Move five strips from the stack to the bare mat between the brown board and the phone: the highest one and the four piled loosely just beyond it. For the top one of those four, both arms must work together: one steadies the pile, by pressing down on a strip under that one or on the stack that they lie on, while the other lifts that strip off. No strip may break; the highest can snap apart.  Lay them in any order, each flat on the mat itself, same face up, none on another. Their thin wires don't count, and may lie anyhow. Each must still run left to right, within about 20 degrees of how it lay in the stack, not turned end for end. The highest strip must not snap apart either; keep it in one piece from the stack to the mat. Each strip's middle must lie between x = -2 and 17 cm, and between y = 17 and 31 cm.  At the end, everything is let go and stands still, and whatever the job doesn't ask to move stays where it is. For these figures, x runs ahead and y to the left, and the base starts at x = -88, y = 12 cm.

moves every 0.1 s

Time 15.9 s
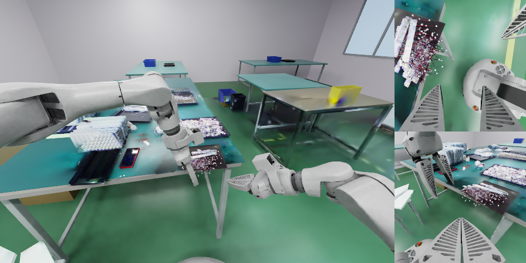C529 R532622366437558552564500577000e598595244 L496624377523597510539500408088e417516320 E500530

B522501495
B523501496
B523501496
B523501496
B522501495
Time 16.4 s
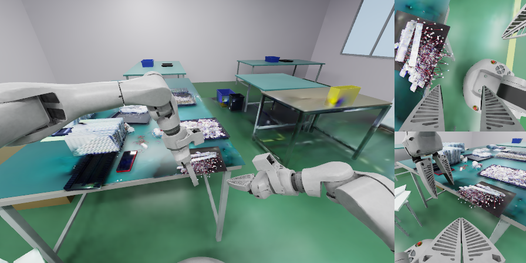C530 R533627364437558552564500577000e599599241 L497629374523597510538500408088e418520318 E500530

B522501495
B522501495
B522501495
B522501496
B522501496
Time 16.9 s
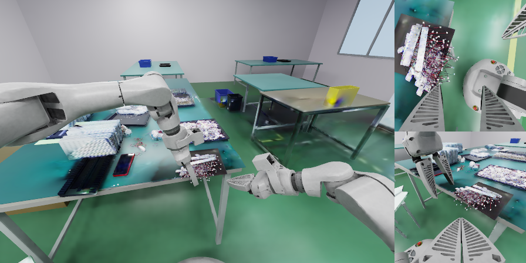C530 R530626366437558552564500577000e596599244 L494629377523597510538500408088e415520321 E500530

B523501496
B523501495
B523501495
B523501495
B522501495
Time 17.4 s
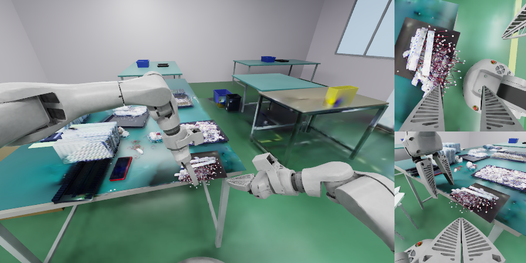C530 R532626366437558552564500577000e598598244 L496628377523597510538500408088e417520321 E500530

B522501496
B522501496
B522501496
B522501495
B522501495
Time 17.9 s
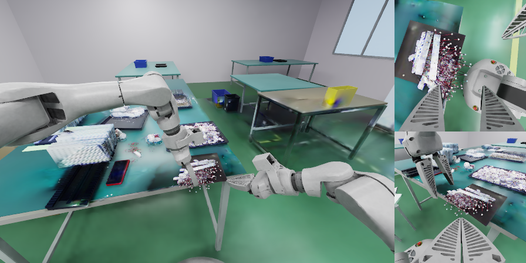C530 R532625363437558552564500577000e598598241 L495627373523597510539500408088e417519317 E500530

B522501495
B523501495
B523501496
B523501496
B523501496
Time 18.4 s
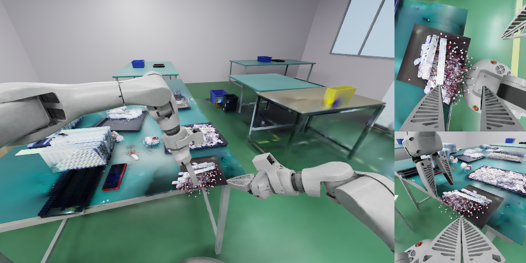C530 R528625365437558552564500577000e594598243 L492627376523597510539500408088e413519320 E500530

B522500495
B522500495
B522501495
B522501496
B522501496
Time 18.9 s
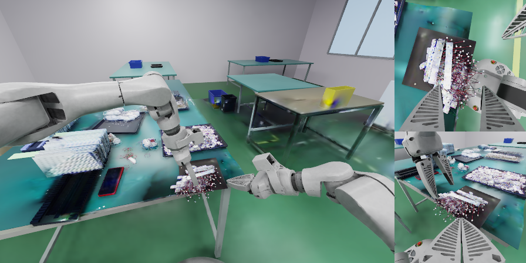C530 R532625366437558552564500577000e598598244 L495628376523597510539500408088e417519320 E500530

B523501496
B523501495
B523501495
B523501495
B522501495
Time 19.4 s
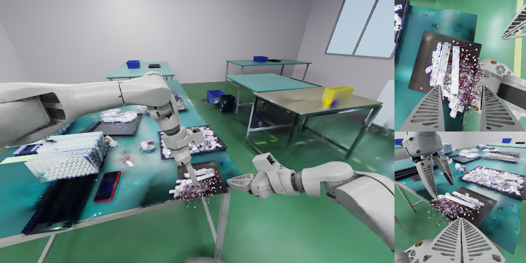C530 R532623368437558551564500577000e599596246 L496626379523597510539500408088e418517322 E500530

B522501496
B522501496
B522501496
B522501495
B518501496
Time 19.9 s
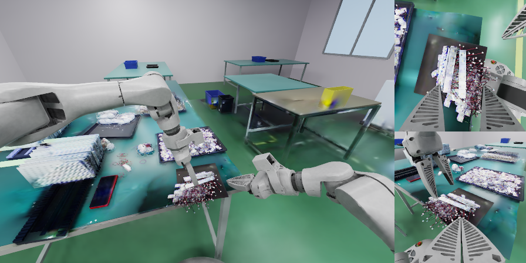C530 R528621364436558551562500578000e597594243 L492624374523597510540500408088e414515316 E500530

B513500498
B508500499
hold
hold
hold
hold
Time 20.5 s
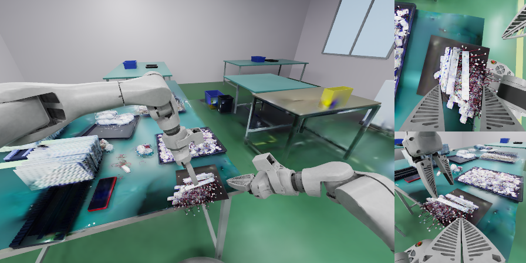C531 R529628365437558551563500577000e596601244 L492630375523597510539500408088e415522319 E500530

L507503501499500500460
L514505502499500500460
L521512501500501500460
L525518501500501500483e523500510
L519521498499500500492e520497508
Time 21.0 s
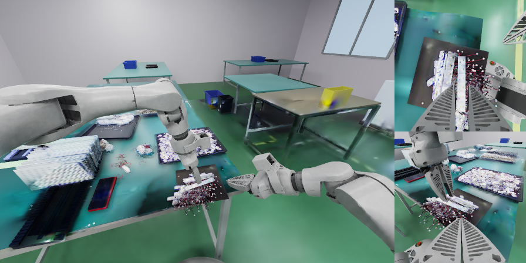C531 R529628365437558551563500577000e596601244 L499636375523597509539499408027e421523321 E500530

L512513505
L506507504
L503504501
L501502500
L501502500
L501502500
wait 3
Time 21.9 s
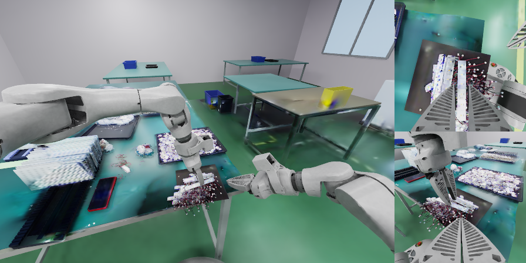C531 R529628365437558551563500577000e596601244 L502639376523597509539500408027e424523322 E500530

hold
L500506500
L500512500
L500509500
L500504500e501496500
L500501500500500500495e501495500
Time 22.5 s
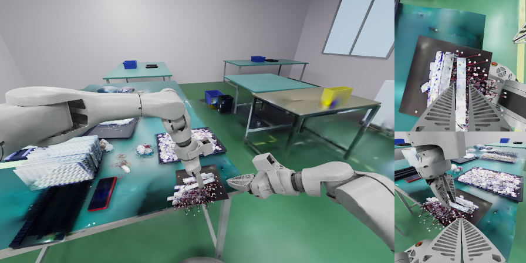C531 R529628365437558551563500577000e596601244 L501643376523597509539499408026e425524323 E500530

L502496503501500499495
L502496501500500499494
L501497500500500500494
L500499500500500500494
L499500500500500500494
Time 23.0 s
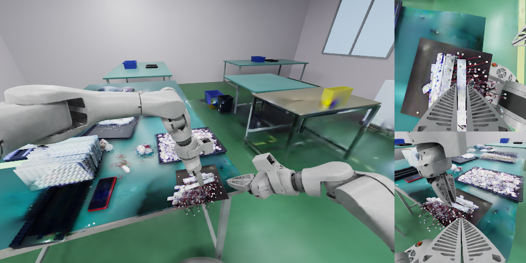C531 R529628365437558551563500577000e596601244 L502642376523597509539500408018e425524323 E500530

L499500500500500500495
L500500500500500500495
L500500500500500500507
hold
hold
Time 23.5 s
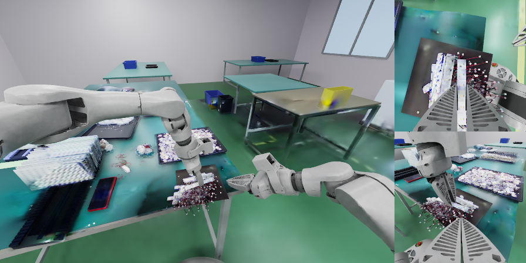C531 R529628365437558551563500577000e596601244 L502642376523597510539500408018e424524323 E500530

hold
L500494499
L500489499
L490485499
L480483498e486478493
L474488497e483478491
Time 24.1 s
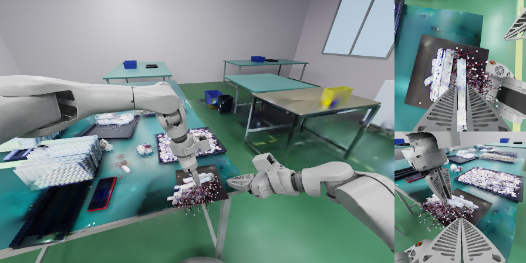C531 R529628365437558551563500577000e596601244 L497637374523597509539499408018e421519321 E500530

L476489502
L486495500
L495498501
L500499502
L500500502
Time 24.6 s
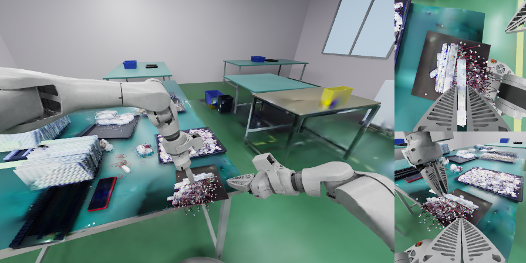C531 R529628365437558551563500577000e596601244 L492635374523597509539499408018e416516319 E500530

hold
hold
hold
L487501498
L475502495
L459503492500502500500
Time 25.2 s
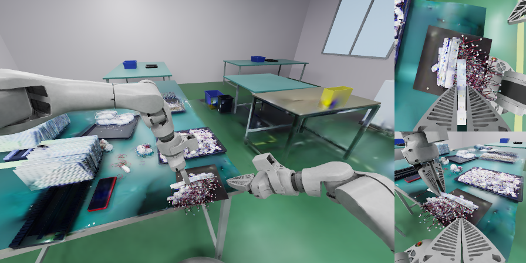C531 R529628365437558551563500577000e596601244 L485637373523597509538500408018e411515315 E500530

L450503491500503500500
L442502490500503499500
L438501489501504499500
L441505490
L446508491
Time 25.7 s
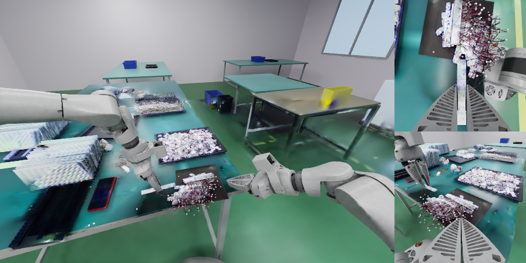C531 R529628365437558551563500577000e596601244 L458640367523597508532500405018e395514302 E500530

L463517494
L479523497
L491522497
L496517498
L499512499
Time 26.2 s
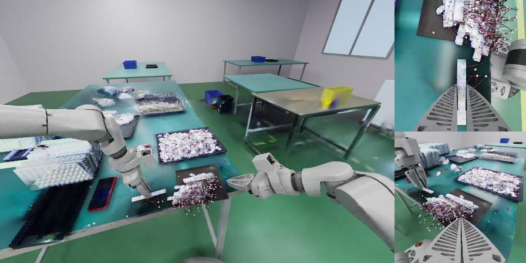C531 R529628365437558551563500577000e596601244 L447649366524597508533500406018e390518298 E500530

L499511499
L500507499499500500514
L500503499499500500510
L500501499500500500505e499504499
hold
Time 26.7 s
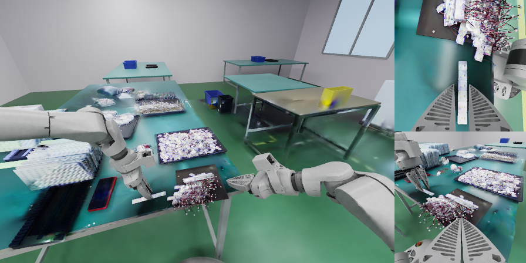C531 R529628365437558551563500577000e596601244 L447650366524597509533500406027e391519298 E500530

L499503496
L499503497
hold
hold
hold
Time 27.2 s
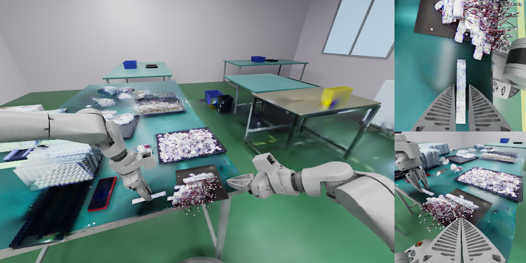C531 R529628365437558551563500577000e596601244 L447651365524597508533500406027e391519298 E500530

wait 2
R492503507 L501490500
R484505513 L501481500
R477507524501502500500 L513472508
R471508531 L524468513
R469511531500503500500 L541476517500502500500
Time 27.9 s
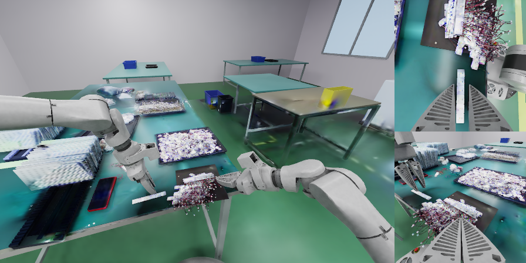C531 R519632372437558552563500577000e591603251 L452642367524597508534499406027e392516299 E500530

R472513532500503500500 L552485521500503500500
R481516522 L558493523501504501500
R491516514 L558497521500505501500
R496512506 L559498520500504500500e544511532
R498507502 L560498520500503500500e546512528
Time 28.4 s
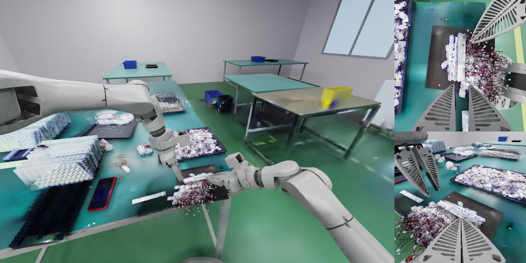C531 R511640381438558553565501576000e583605257 L483635380525597508528501404027e412515316 E500530

R499505501 L552506514
R499505500 L547507515
R499506499 L531512510
R499507499 L518517504
R500505499 L508511502
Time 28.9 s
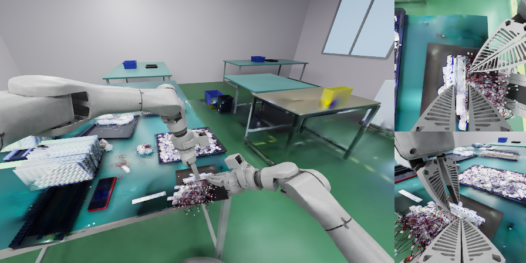C531 R510641382438558553565500576000e583605257 L498640385524597506527500404027e428520323 E500530

R500505499 L504504502
R500505498 L501501503
R500505498 L501500503
R500505498 L500500503
R500504498 L500500502
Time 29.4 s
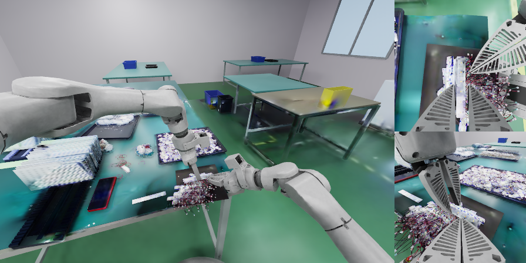C531 R510641382438557553565500576000e583605257 L499641385524597506527500404027e429521324 E500530

R500504498
R500504498
R500505498
R500505498
R500504498
R500504498
R500504498
R500504498 L500506500
R500504498 L499511500
R500504498 L499509500
R500504498 L500503500
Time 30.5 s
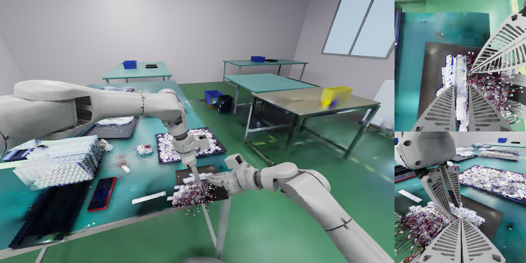C530 R509636384438557554566500575000e581601259 L498639388524597506526500403027e427517327 E500530

R500504498 L500500500500500500495
R500504498 L500500500500500500495
R500504498 L500500500500500500494
R500504498 L500500500500500500494
R500504498 L500500500500500500494
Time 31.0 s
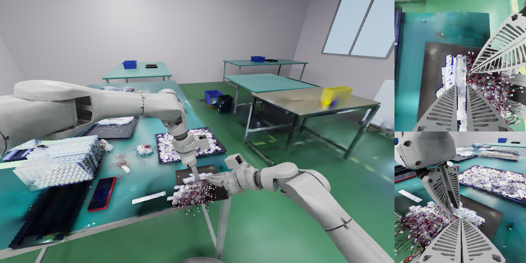C530 R509636384438557554566500575000e581601259 L498639388524597506526500403018e427517327 E500530

R500504498 L500500500500500500494
R500504499 L500500500500500500495
R500504499 L500500500500500500495
R500504498 L500500500500500500507
R500504498
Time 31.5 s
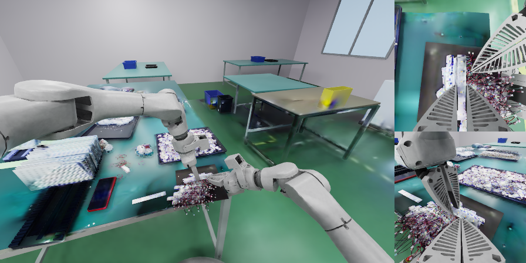C530 R509636384438557554566500575000e581601259 L498639388524597506526500403018e427517327 E500530

R500504498
R500504498
R500504498
R500504498
R500504498
R500504498
R500504498
R500504498
R500504498
R500504498
R500504498
R500504498 L500494500
R500504498 L500488500
R500504498 L495477502
R500504499 L490469502
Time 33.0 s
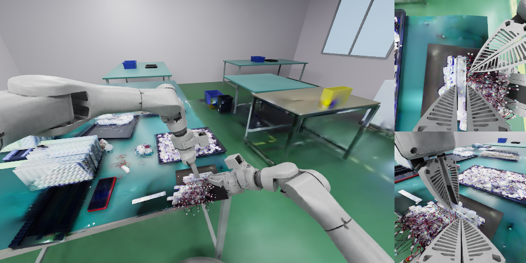C530 R509636384438557554566500575000e581601259 L496633388524597506526500403018e425515326 E500530

R500504498 L474477505
R500504498 L460488506
R501504498 L461494507
R501504498 L469495507
R500504498 L484497504
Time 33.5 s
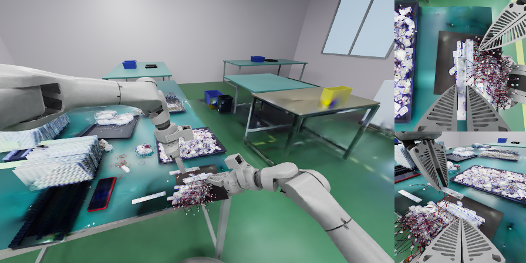C530 R509636384438557554566500575000e581601258 L481629390524597506526500403018e417510322 E500530

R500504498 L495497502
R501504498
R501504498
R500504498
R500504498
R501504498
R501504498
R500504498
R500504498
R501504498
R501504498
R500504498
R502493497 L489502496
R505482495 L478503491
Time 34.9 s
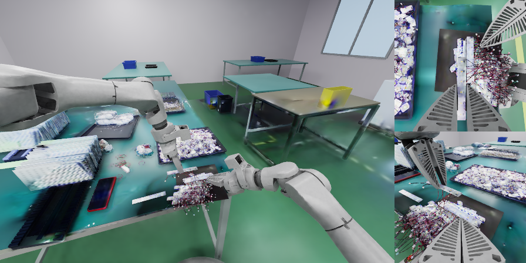C530 R510635383439558554566500575000e582600258 L477629389524597506526500403018e413510320 E500530

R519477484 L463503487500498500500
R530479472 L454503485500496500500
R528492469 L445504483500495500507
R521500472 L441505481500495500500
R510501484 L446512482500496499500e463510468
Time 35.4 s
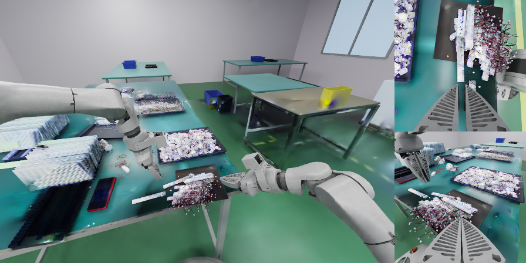C530 R522628373439558554567500575000e589598250 L453632381523597508531500405012e397510310 E500530

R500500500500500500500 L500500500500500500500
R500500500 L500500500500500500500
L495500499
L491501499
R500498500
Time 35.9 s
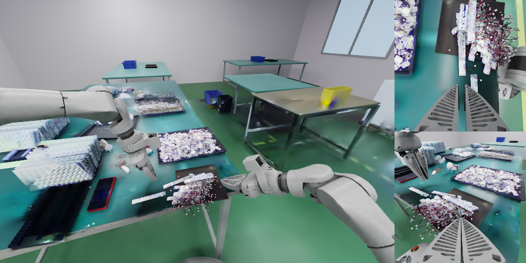C530 R522629372439558554567500575000e589598248 L450632380524597508531500405012e394511307 E500530

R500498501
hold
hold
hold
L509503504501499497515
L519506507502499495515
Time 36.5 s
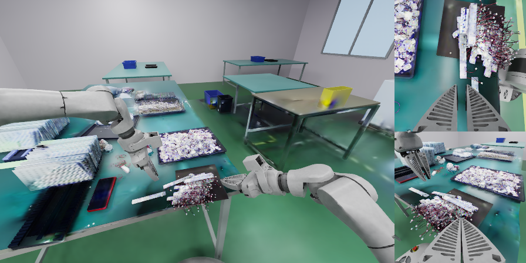C530 R522628373439558554567500575000e589598248 L453632382526596510531501405022e394512307 E500530

L530514507502498491509
L538519509503497488500
L526524505501498492500
L514527500
L508516499
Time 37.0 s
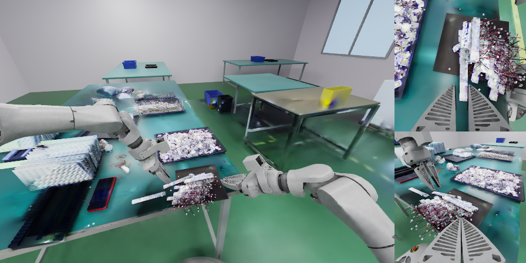C530 R522628373439558554567500575000e589598248 L464640386537592514534500406026e395519309 E500530

L504507498
L501502499
L501502499
L501502499
L501501499
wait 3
L500505499
L499510498
L499511498
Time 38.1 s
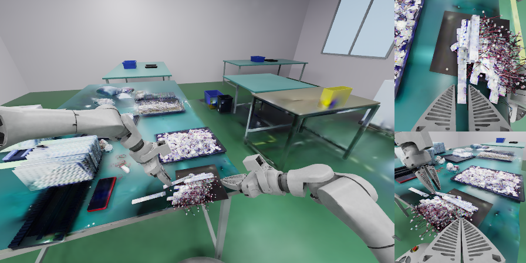C530 R522628373439558554567500575000e589598248 L465643385537592513534500406026e396521310 E500530

L499510498
L499508499
L498506500
L498504501
L499502501
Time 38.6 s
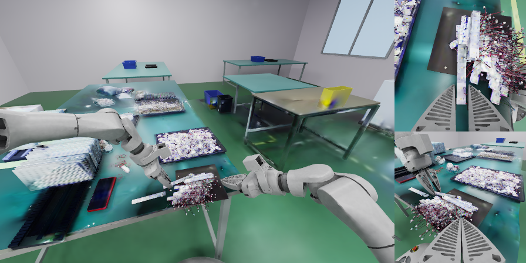C530 R522628373439558554567500575000e589598248 L465646385537592513534499406026e396522310 E500530

L499501500500500500495
L498501500500500500495
L498501500500500500494
L498501500500500501494
L498501500500500501494
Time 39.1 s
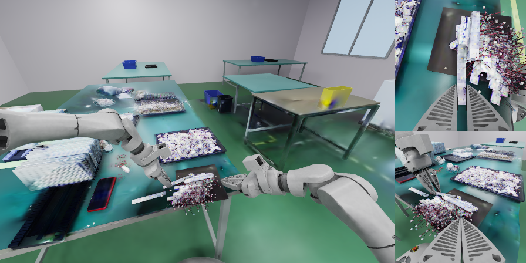C530 R522628373439558554567500575000e589598248 L465646385538592513534499406019e396522310 E500530

L498501500500500500494
L498501500500500500495
L499494500500500500495
L499488499500500500507
L492481497499500504500
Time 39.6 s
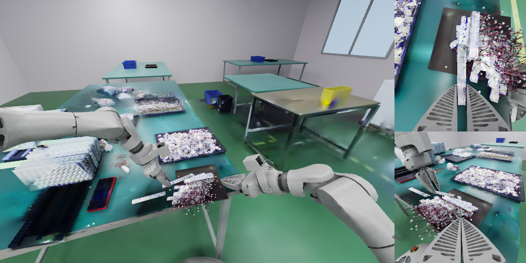C530 R522628373439558554567500575000e589598248 L464644384536592513534499406018e396520310 E500530

L485476495498500508500
L479482494497500510500
L478490493497500510500
L488495496498500505500
L499496500
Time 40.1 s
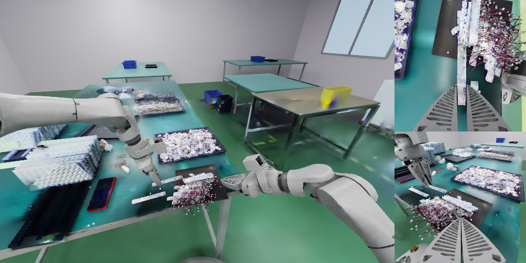C530 R522628373439558554567500575000e589598248 L455639381523597508535500406018e397515310 E500530

L502498501
L502498501
L502498501
L502498501
L502498501
L502499501
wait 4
L488498495
